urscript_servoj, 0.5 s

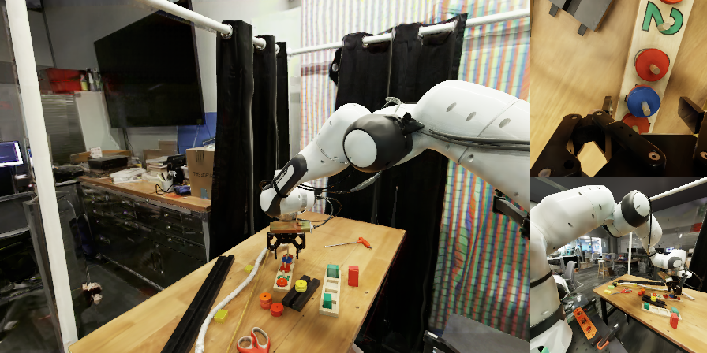R joints -5 58 -10 -77 13 135 25, 713 -159 39, 0 1 -100, 70 72 1, 71. Camera 108 480 561, 72 -65 -22, -68 -73 -5
servoj([-0.0894, 1.0154, -0.1766, -1.3446, 0.2192, 2.3500, 0.4324])
rq_move(32)

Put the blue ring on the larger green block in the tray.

servoj([-0.0784, 1.0299, -0.1898, -1.3264, 0.2194, 2.3473, 0.4435])
rq_move(30)
